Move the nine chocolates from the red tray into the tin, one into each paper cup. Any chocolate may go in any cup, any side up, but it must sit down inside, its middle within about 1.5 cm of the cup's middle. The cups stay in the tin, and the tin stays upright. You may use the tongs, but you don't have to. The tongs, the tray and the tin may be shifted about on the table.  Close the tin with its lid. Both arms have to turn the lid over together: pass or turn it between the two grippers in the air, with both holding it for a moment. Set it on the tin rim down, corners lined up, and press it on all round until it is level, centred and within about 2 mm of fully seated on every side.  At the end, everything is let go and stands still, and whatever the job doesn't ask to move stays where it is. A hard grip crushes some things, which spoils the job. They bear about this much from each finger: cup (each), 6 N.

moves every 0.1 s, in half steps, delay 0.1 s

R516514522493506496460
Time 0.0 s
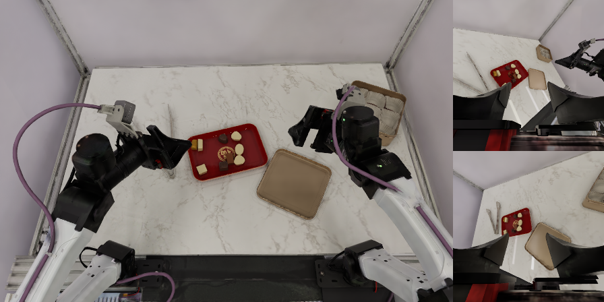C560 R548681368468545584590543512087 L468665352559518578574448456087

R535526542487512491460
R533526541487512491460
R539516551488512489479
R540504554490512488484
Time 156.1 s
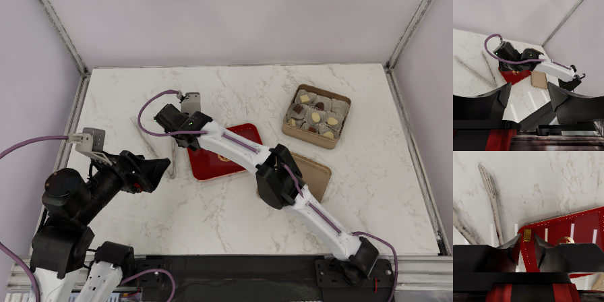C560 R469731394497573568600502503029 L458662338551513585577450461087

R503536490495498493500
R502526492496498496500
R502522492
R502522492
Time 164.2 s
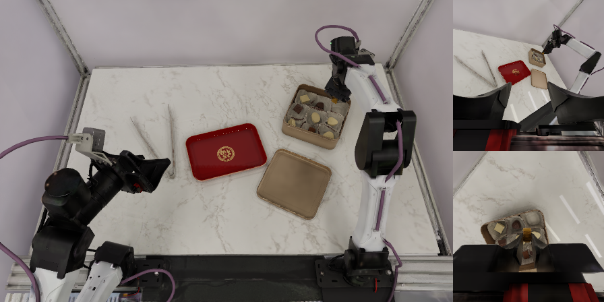C560 R586717423531583547578505438018 L458662338551513585577450461087

R526498520505502503490
R529498519504504502490
R527496518
R520494517
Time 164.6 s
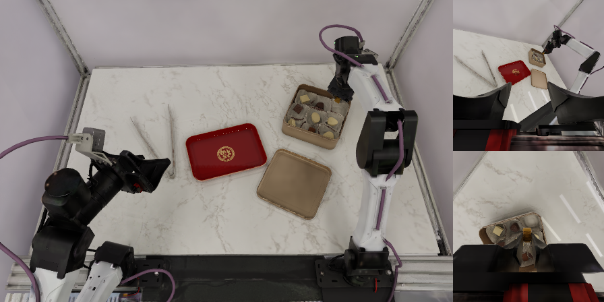C560 R588717424532583547577506437018 L458662338551513585577450461087

R515496510
R511496505
R511496505
R511496505
R511496505
R510496507
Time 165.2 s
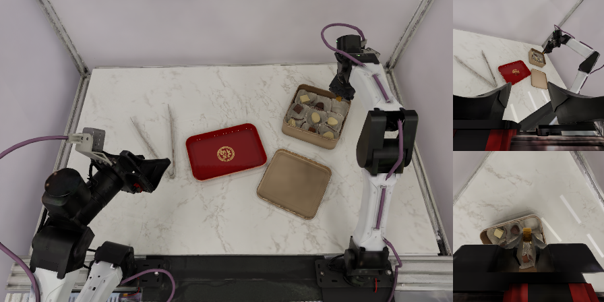C560 R589717425532582547577507436018 L458662338551513585577450461087

R506496505
R503498504
hold
hold
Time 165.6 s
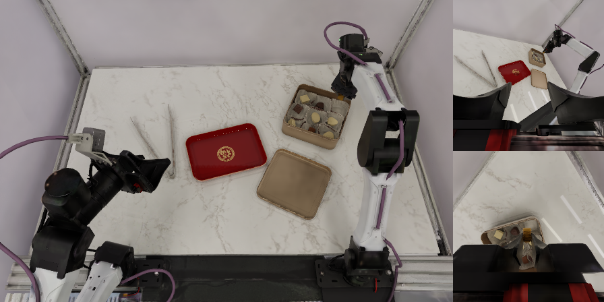C560 R590717426532582547577507436018 L458662338551513585577450461087

hold
R502506501
R507512504
R505528503496500500490
R504544502491500500490
R503564499487500500490
R502578496484500501490
R500574491484500501490
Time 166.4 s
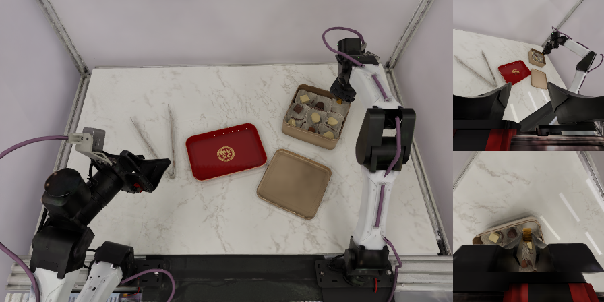C560 R591726425531585542577503436018 L458662338551513585577450461087

R500566491485500499490
R501544494491500500490
R502528496494500499490
R501510498
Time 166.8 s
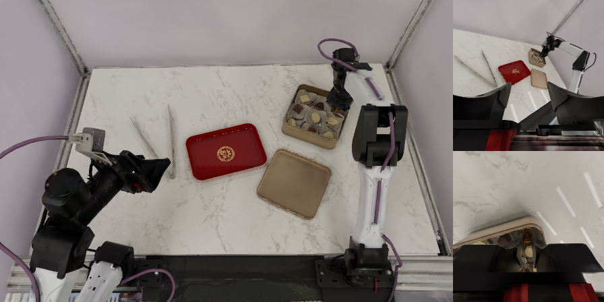C560 R591735424531588536577499436018 L458662338551513585577450461087

hold
R501500498500500500514
R501500498500500500506
hold
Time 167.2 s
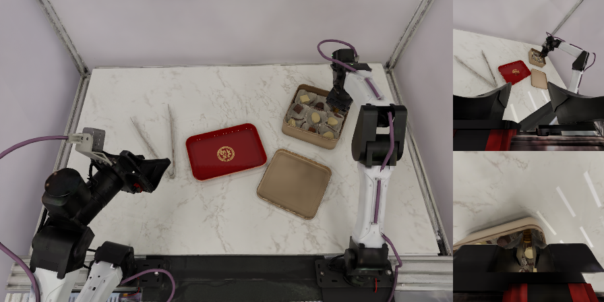C560 R591736424531588536577498436027 L458662338551513585577450461087

hold
hold
hold
hold
R502472501507502499500 L519514507495502506460
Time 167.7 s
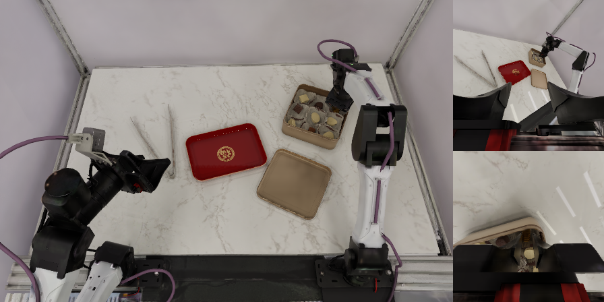C560 R591736424531588536577498436023 L458662338551513585577450461087

R502442505513502500500 L535526515489504512460
R502440505513502500500 L534526517490504511460
R503412508519502498500 L531536531487496516475
R503390508523502498500 L527534540488490519479
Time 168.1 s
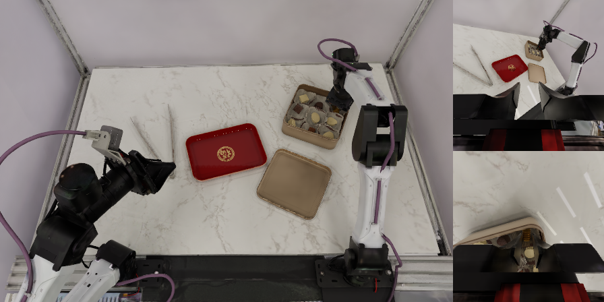C560 R591733425531587537577500436023 L464666339556521580577451459034

R504372506528502498500 L545538539488496523490
R503392504523502498500 L533526532492496516500
R501396494524498501500 L532520539494494517500
R498402486525494504500 L536512539496496516500
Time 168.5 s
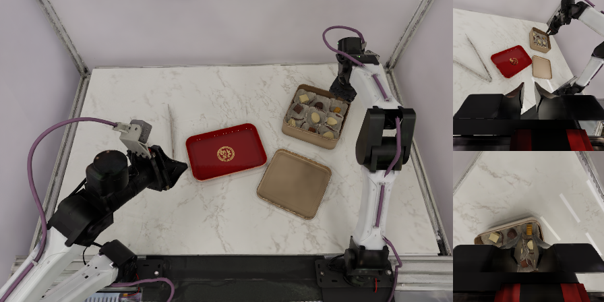C560 R591718426531583547577507437023 L471676343554536576582457462024

R497406479526492506500 L553512538495500518500
R493406474529486510527 L565524540491504522500
R487410473532480512527 L564530542490502524500
R482426469531476514520 L560524542491502522500
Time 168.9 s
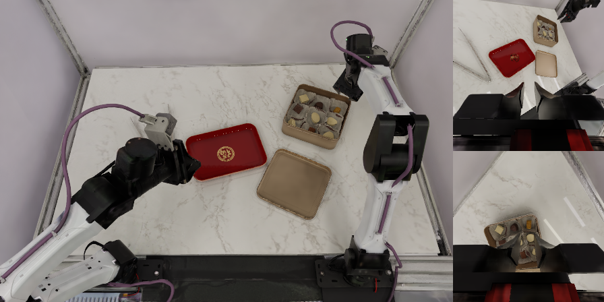C560 R591709421526580555579515441049 L481683347552550570585464462024

R480434469530472515500 L561520540492502521500
R477438470532470516500 L562522541492504521500
R478440473532470516500 L561520535492506521500
R475438469532470516500 L562524536491506522500
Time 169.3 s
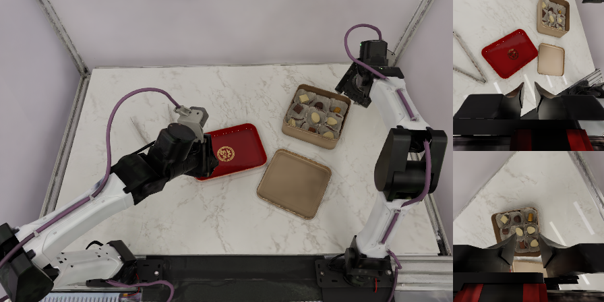C560 R589704414515576563583525450050 L490689352547561563588470463024

R472434470534468517500 L562532533487506525500
R472436470532468516500 L559536530486508527500
R472438468532468516500 L556544526486508529500
R472438468532468516500 L553546524486508529500
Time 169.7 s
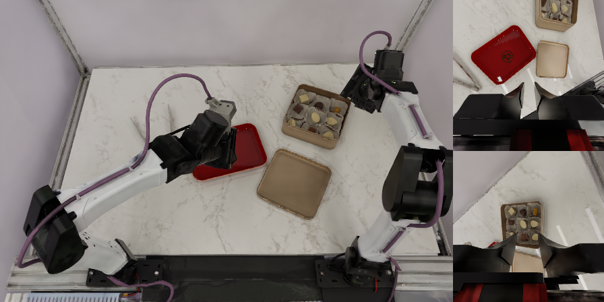C560 R587698407499569572586537465050 L503696359542572555589478461024

R471442465532468516500 L554546523486508529500
R469442464532468516500 L552552522486508529500
R470440462533466515500 L550556521486508529500
R468442461533466515500 L546560519484508528500
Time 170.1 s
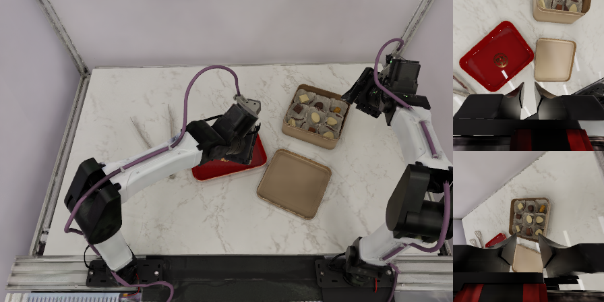C560 R585692400485560578586547480050 L513705363536581547590484459024

R467442459532466516500 L543564517485508526500
R466442456532464516500 L540566514486508524500
R466444456530466515500 L536564509486508522500
R465440451534462517500 L537566507486508522500
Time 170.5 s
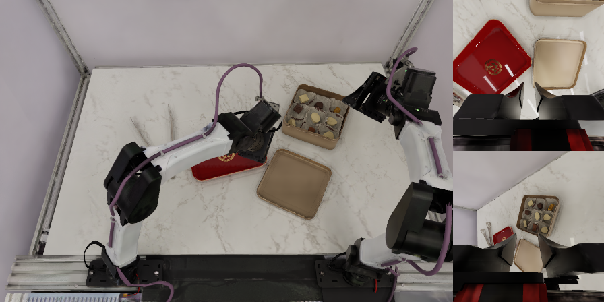C560 R583686394471549582583555496050 L522716368528587540590490457024

R463442445534460517500 L535564506489508521500
R465450453530464515500 L524550501491506518500
R466450456529466514500 L515540497493506514500
R465456458527466514500 L509528496494504512500
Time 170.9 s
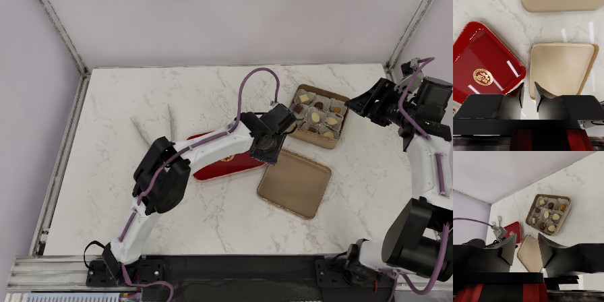C560 R581679387458537583578561512050 L528726370523591535589494455024

R470460458525470513500 L511520501495504511500
R474470467521476508500 L507514499495504509500
R474472471519478507500 L497510492495504509500
R477474475517480506500 L491504487495504509500
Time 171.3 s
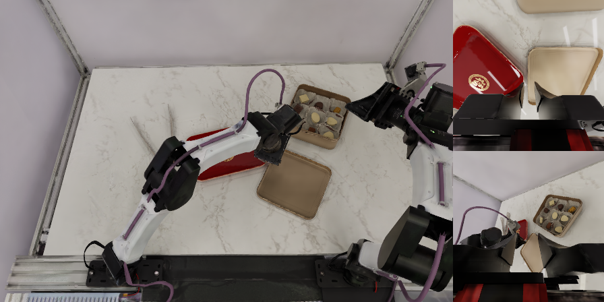C560 R579675383449528581573564524050 L530729372522591534589495455024

R480478474515482505500 L493498487496504507500
R482480473513482505500 L495498488497504505500
R484482478512486504500 L495498488499504506500
R484484478512486504500 L496500491
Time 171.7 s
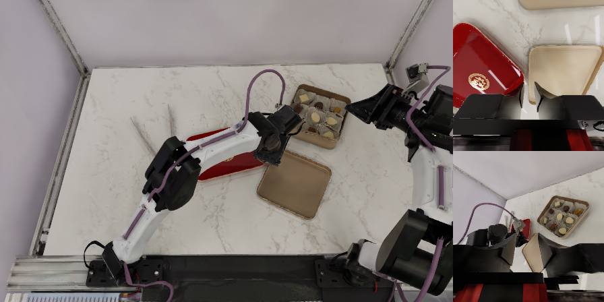C560 R578673380444523579570564531050 L529729371521592533589496455024

R484486478511486505500 L497498492
R485486477511486505500
R485488481509488505500 L496500503
R488490485507490504500 L496502504
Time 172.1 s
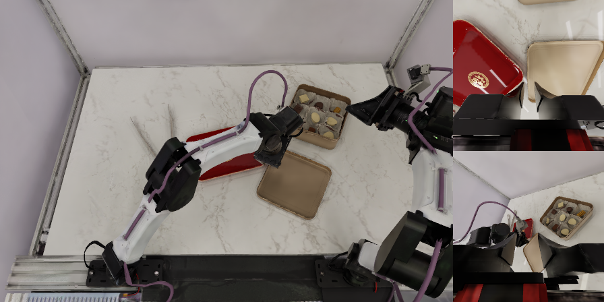C560 R577672379441520578568564535050 L529728370520593532588497453024

R488494487505492503500 L497502505
R489496490504494502500 L498502504
R489496490504494502500 L498502504
R489498490504494502500
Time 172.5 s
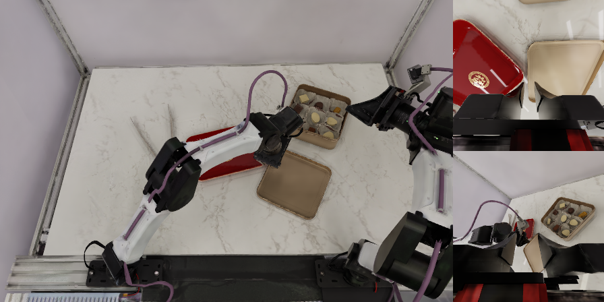C560 R577671378440519578567564537050 L529728370520593532588497453024

R491496491
R494498495
R496498498
hold
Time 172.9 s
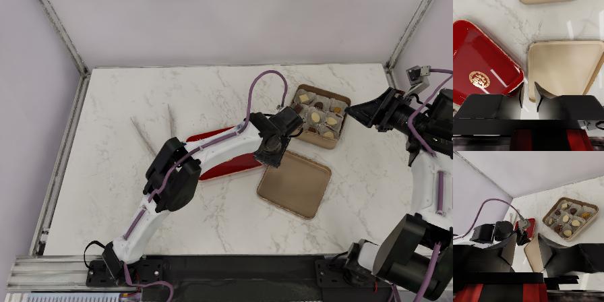C560 R576671377438517576566563540050 L529728370520592533588498453024

hold
hold
L495502488
L488502476498498499500
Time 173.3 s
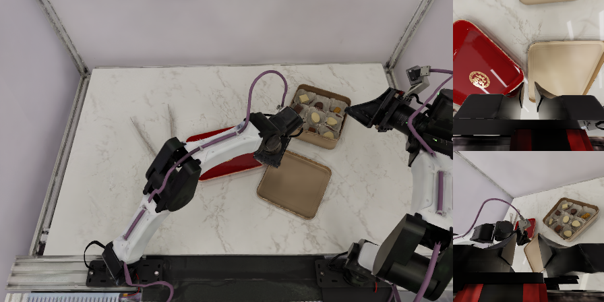C560 R576671377438517576566563540050 L529728370520592533588498453024

L483502467
L483488462
L495484475501498498500
L500488487501496498500
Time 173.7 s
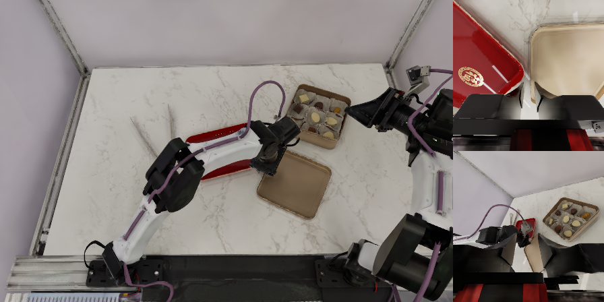C560 R576671377438517576566564540050 L525735365515595529588501452024

L499508493497496501500
L493528492496496504500
L493528492496496504500
L493524492496496504500
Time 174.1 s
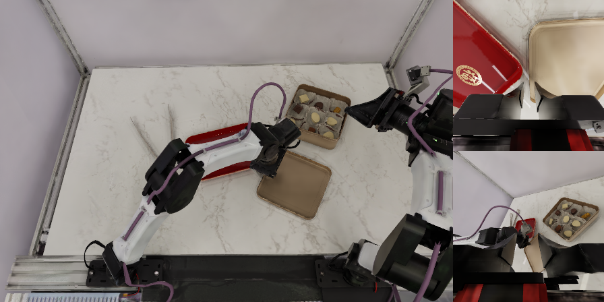C560 R576671377438517576566564540050 L526736365514595529588501452024

L495516493496496503476
L495514493496496503476
L493514492496496503485
L491514491496496504500
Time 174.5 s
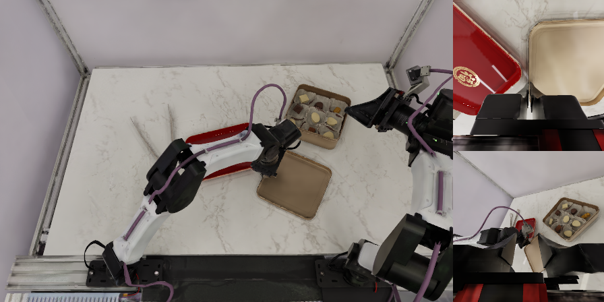C560 R576671377438517576566564540050 L526737365515595529588501453002

L490514493496498504500
L490512493496498504500
L489486495496498503499
L488458496499498502499
L488430505503500495499
L489402517509502487499
L491376527514504480499
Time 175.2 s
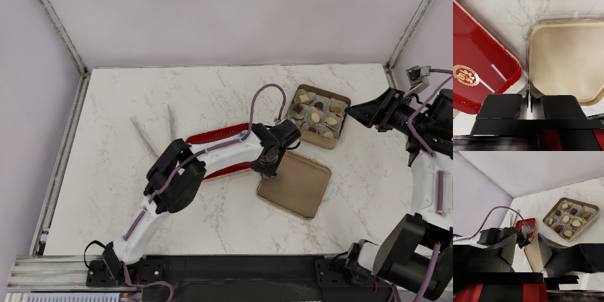C560 R576671377438517576566564540050 L526736364514595528589501454002

L493378528514506480499
L496368543522508471499
L497368550525510463499
L500376549526510462499
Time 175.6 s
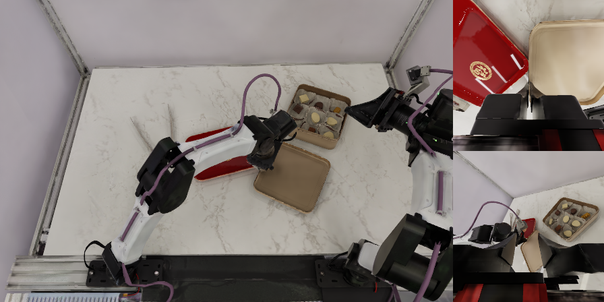C560 R576671377438517576566564540050 L522727367517593532589499454002

L505372565532512454499
L515368577537514445499
L517372582542518439499
L517370590546518436499
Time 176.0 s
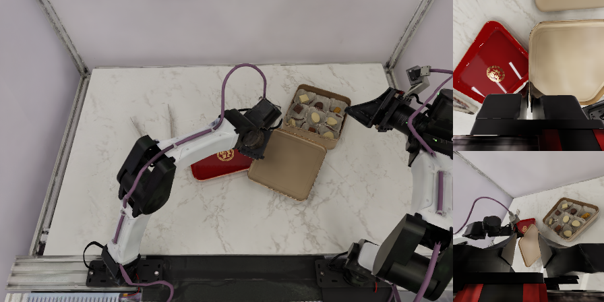C560 R576671377438517576566564540050 L518720375530587540588492453002

L520366593550520433499
L531374572544518444499
L532368570547520443499
R475500483500500500506 L532364570547522443499
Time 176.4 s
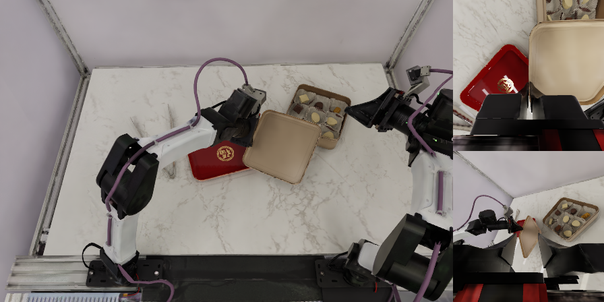C560 R576671377438517576566564540050 L515715385545575549585482450002

R453500469500500500506 L526360572549522439499
R456498471500502500505 L520364562543518450499
R464486482 L524370546541516458499
R469484486 L528372532539516464499
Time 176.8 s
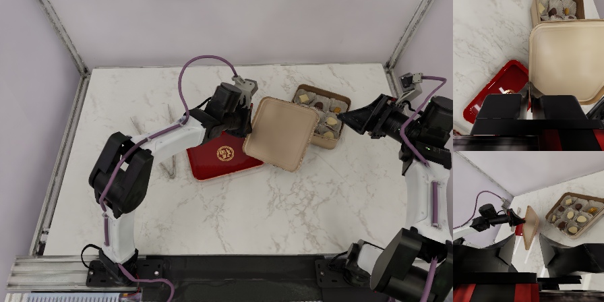C560 R571672373438518576566565538056 L514713392556564553581475447002

R463496485 L526374529537516463499
R455496479 L522378527536516464499
R459488479 L514380530535514466499
R472486488 L513382527533512470499
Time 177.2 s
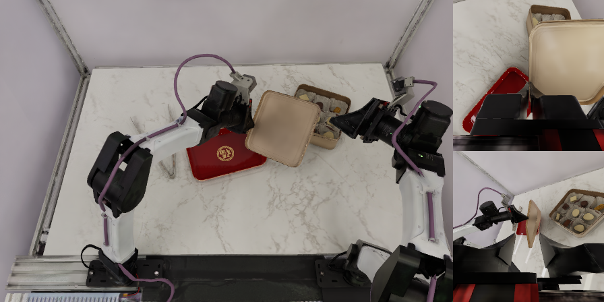C560 R565672370438519576566565538056 L516710395562556555577471443002

R479492494 L513384522532512472499
R480494495 L515386519531512473499
R479494494 L514390516531512475499
R479490492 L510390516531512475499
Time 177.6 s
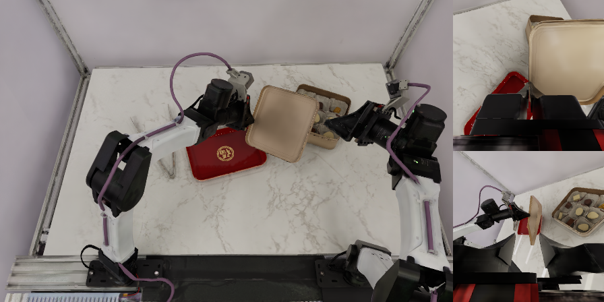C560 R562672368439519577566565537056 L516708397565551556575470441002

R479490492 L510392516531512475499
R479490492 L508394515530512477499
R484492496 L509394513529510479499
R487492498 L512396513529510479499
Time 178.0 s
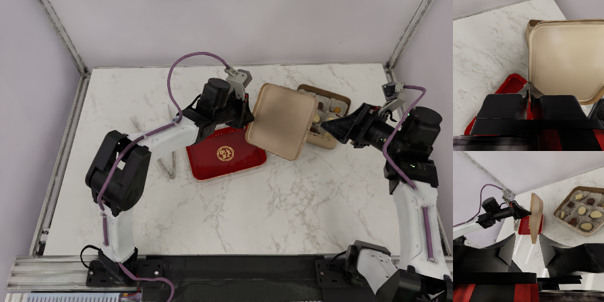C560 R560672367439519577567565537056 L516707398567548557574469440002

R493492501 L511398510526510480499
R495492502 L512400508525510481499
R493492501 L510402507525510481499
R493492501 L510402507525510481499
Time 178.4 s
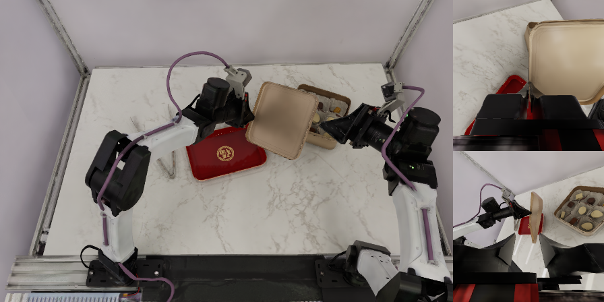C560 R560672367439519577567565537056 L516706398568547557573468439002

R493492501 L508406506524508483499
R497492501 L506422505521506486499
R499494502 L506452505513504491499
R502496501 L505486503
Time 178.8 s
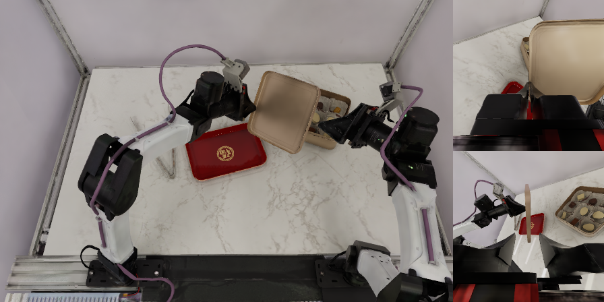C560 R559671367438518577566564538056 L517693399573534559568470433002

L501514503
L498520504496498504499
L498520504496498504499
L498520504496498504499
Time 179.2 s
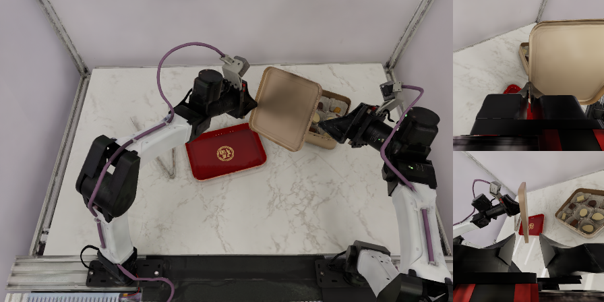C560 R559671367439517577567564539056 L518692399574533559567470432002

L498520504496498504499
L499520502496498504499
L499518502496498504499
L499512502
hold
L500494504
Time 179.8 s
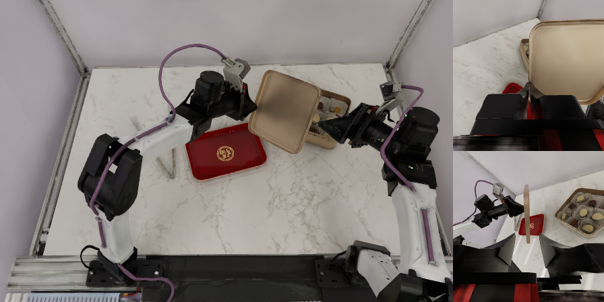C560 R559671367439517577567564539056 L517695399573536558568470433002

L500492504
L501490503
L501490503
L502492501
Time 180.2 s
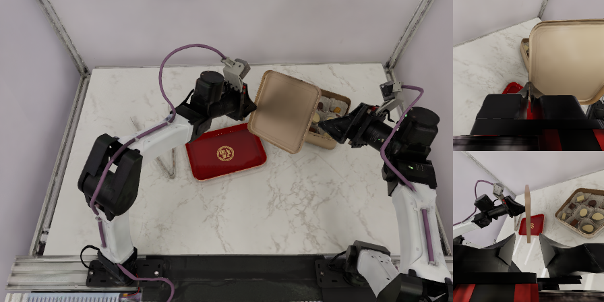C560 R559671367439517577567564539056 L517695399573536558569470434002

L502494501
L502496501
L502496501
R483510516502498501500 L503496499
R472516528503496499500
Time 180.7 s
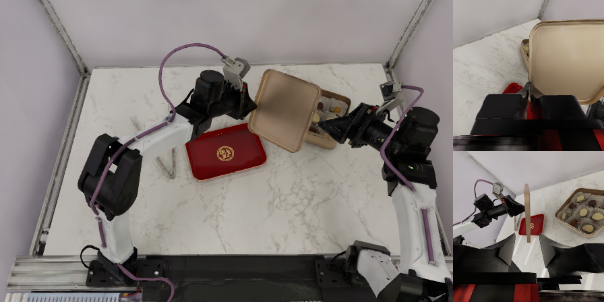C560 R559671367438517577567564539056 L517694400573536559569470434002

R469518534
R469514538
R477504537507502499500
R477500536507504499500
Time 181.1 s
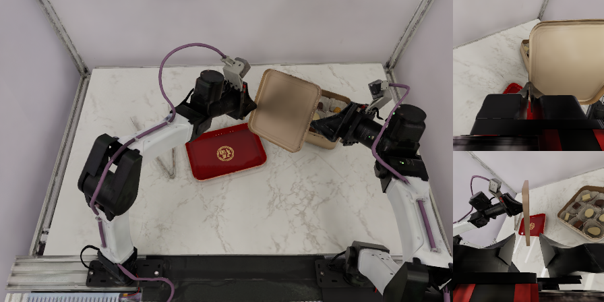C560 R554674371436518575565564541056 L517694400573536559569470434002

R482500531506504501500
R486498527
R488498523
R488498523
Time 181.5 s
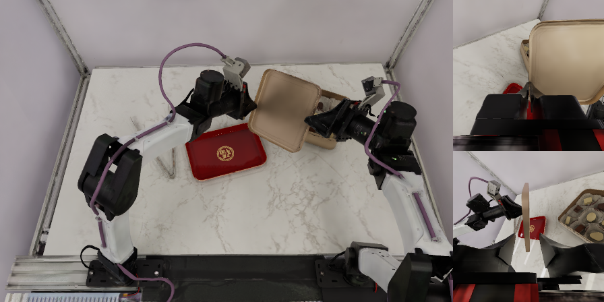C560 R552675374437517575566564541056 L517694400573536559569470434002

R485498521
R484498523
R488494519
R492490516
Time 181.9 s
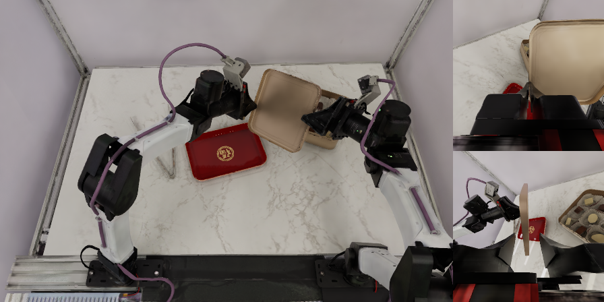C560 R550677376437517575565564540056 L517694400573536559569470434002

R495488511
R495486509
R495486509
R494488508
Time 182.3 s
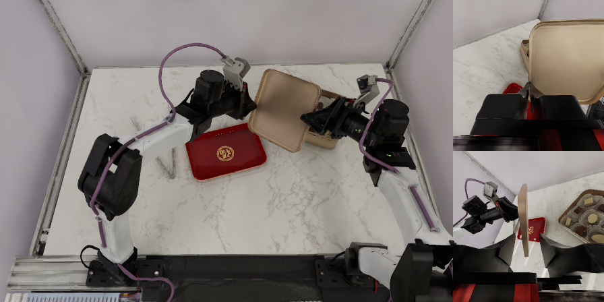C560 R550677376437517576566564540056 L517694400573536559569470434002

R494488508
R496488507
R500488504
R501488503
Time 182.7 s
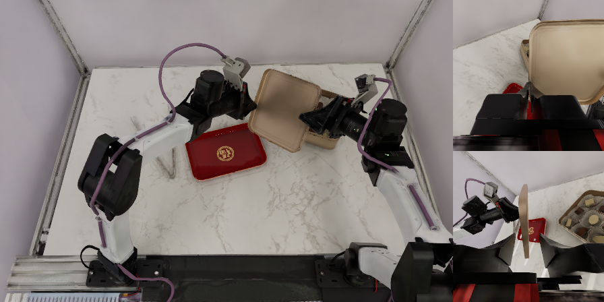C560 R549677377437517576566564540056 L517694400573536559569470434002

R501488503
R501490503
R500494500
hold
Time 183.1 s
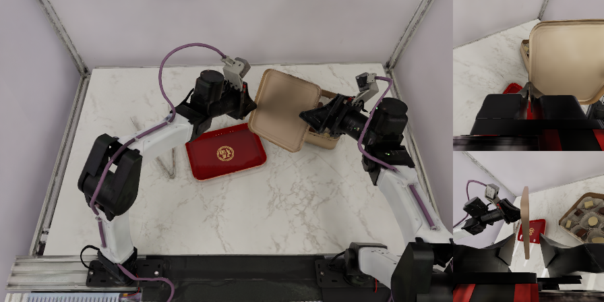C560 R549675378437516576566563541056 L517694400573536559569470434002

hold
hold
R501500498498498499460
R501500498498500499460
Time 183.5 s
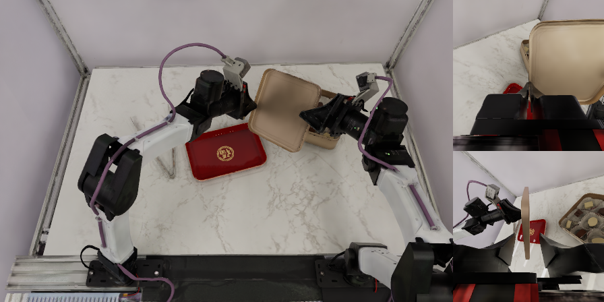C560 R549675378437516576566563541046 L517694400573536559569470434002

R501500498498500499460
R501504498498500499482
R501506498498498499488
R499506497498498499488
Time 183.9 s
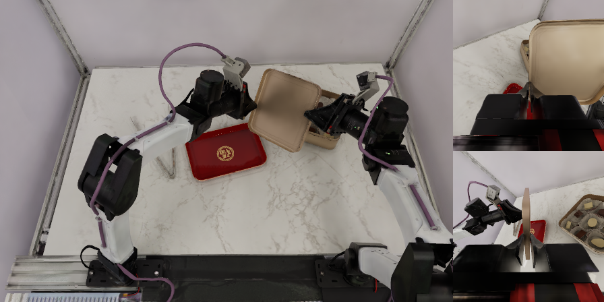C560 R549674378437515576566563541013 L517694400573536559569470434002

R501506498498500499488
R501506498
R501506498
R501506498
R501506498
R501506498
R501506498
R501506498 L498500499500500500521
R501506498 L498500499500500500521
R501504498 L498500499500500500518
R501496503 L499504497
R500492504 L499506497
